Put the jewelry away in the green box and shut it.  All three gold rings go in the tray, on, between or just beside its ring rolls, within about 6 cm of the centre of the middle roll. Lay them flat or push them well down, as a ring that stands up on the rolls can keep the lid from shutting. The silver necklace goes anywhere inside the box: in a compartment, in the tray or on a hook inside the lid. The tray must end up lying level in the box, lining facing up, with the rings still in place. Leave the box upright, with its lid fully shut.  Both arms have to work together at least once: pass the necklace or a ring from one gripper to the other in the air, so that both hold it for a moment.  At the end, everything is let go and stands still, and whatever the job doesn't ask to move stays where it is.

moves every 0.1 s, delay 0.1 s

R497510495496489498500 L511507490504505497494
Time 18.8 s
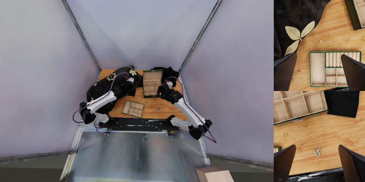C559 R560688348515575565597500477086 L481686361516571569595508469087

R495520491493478495500 L521514480508510494494
R492530486489467493493 L535521468513516490486
R489530486489460492493 L544516465519519484489
R486529488490456493492 L551510468523519479483
R484529489490454493500 L555507471525519477490
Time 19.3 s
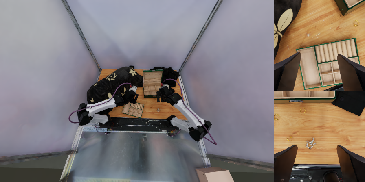C559 R559700340502584554599491510079 L490701345536565567585506448069

R484529489490453494494 L558504473525518475484
R484529489490452494500 L559501473525518473490
R485531489489452494494 L560499471525518472483
R485532488489452494500 L561499470524518472489
R485532488489453494494 L556492473522516472486
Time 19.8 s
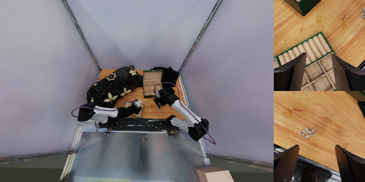C559 R557712334487593536582490556072 L505715329564544563568506427047

R486532488489453495500 L553485475520515471493
R486531488489454495494 L539474485515509473495
R486531487489454496500 L526466495510504477500
R487520491493466498500 L515460502506500480500
R490510496497478501500 L509466505503499485500
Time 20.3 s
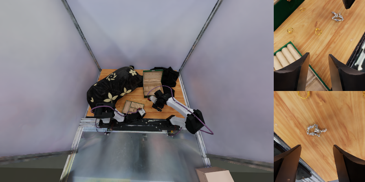C559 R556725327485599507539499592065 L519719320581521555554508416037

R492501501500489503500 L504477504502498490500
R494499502501494503500 L502483504501498493500
R495499501500496503500 L501485504501498494500
R495500500500497503500 L501487503501498495500
R496500500500497503500 L500490503501499496500
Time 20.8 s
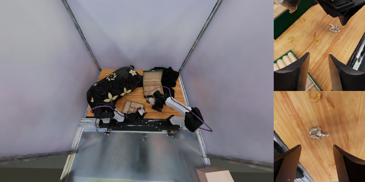C559 R555726328483598506531500595065 L520714320582515555555505417037

R497500500 L500494502
L499498501
L499501501
L499502501
L499502501
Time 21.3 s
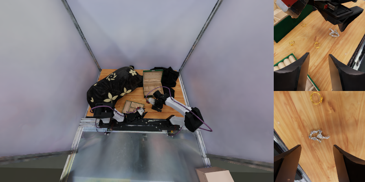C559 R554726328481598505529500596065 L520712321582512556556504417037

L499503501
L499503501
L500502501
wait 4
R500508500500499499500
R500515500500498499500
R500518501
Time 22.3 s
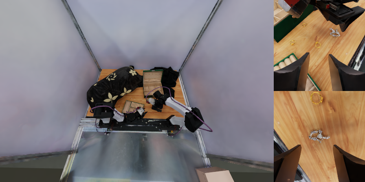C559 R554727327481598505529500596065 L520713321582512556556504417037

R500518502500497500500
R498515504501496500500
R498513504501496501500
R497512504501497501500
R498510503
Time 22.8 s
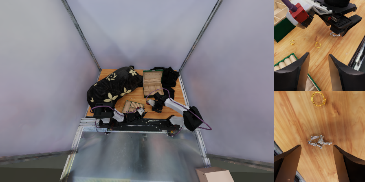C559 R554732327481598505526500596065 L520713321582512556556504417037

R498510502
R498510502
R498509502
R498507501
R498504501
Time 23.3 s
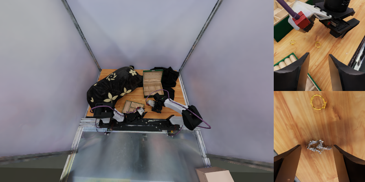C559 R554735327481598506526499597065 L520713321582513556556504417037

R499503501
R499503500
R499503500
R500502499
hold
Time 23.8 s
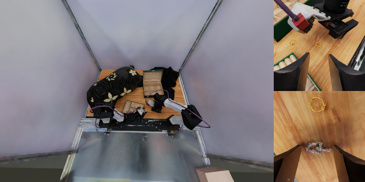C559 R554736328481598506525499597065 L520713321582513556556504417037

hold
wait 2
R500502500
R500504500
R500504500
R500504500
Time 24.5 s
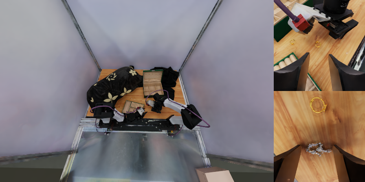C559 R554737328481598505525500597065 L520713321582513556556504417037

R500503500500499500460
R500503500500499500460
R500503500500500499460
R501504499499500499470
R502503499499500499471
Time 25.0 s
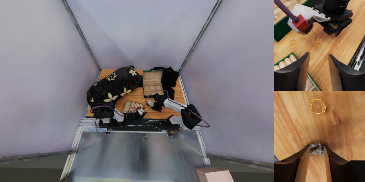C559 R553737328480598505524500597030 L520713321582513556556504417037

R502503500499500499471
R502494499496514499490
R502485499493529498490
R502477499490542498490
R501468502489550498490
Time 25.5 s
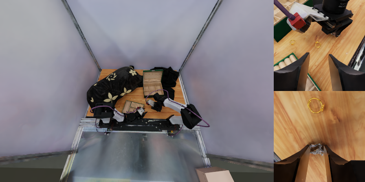C559 R553736327481598504535503594030 L520713321582513556556504417037

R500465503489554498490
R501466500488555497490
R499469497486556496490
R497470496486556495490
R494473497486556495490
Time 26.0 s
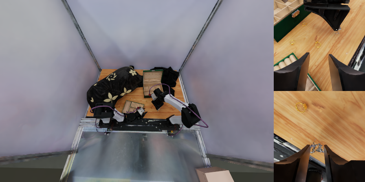C559 R550724328483598501584514552030 L520713321582513556556504417037

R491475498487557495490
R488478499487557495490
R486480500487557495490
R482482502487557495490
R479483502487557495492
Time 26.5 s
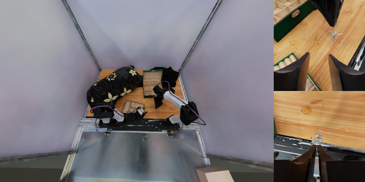C559 R543718328484599496598515490000 L520713321582513556556504417037

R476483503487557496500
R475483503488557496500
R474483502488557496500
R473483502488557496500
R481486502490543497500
